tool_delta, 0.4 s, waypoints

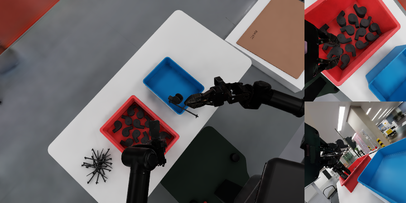R 146 870 196, -97 8 -21, 20 76 -62, 3. L 3 1053 29, -1 98 20, 100 -1 10, 41. Camera 1098, -2 97 23, 100 2 0

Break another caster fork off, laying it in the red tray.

R500500500500500500497 L496500518500500499489
